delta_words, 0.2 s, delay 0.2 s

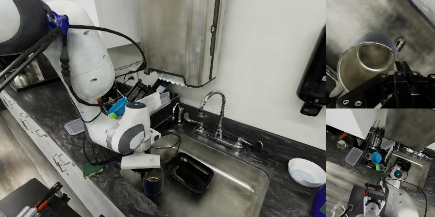R -108 613 479, -2 100 -3, -100 -2 -3, 6. Camera 742, -2 51 86, 100 4 0

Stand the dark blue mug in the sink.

R left 1 down 35 away 19 tipaway 1 ccw 1 tipright 1 close 5
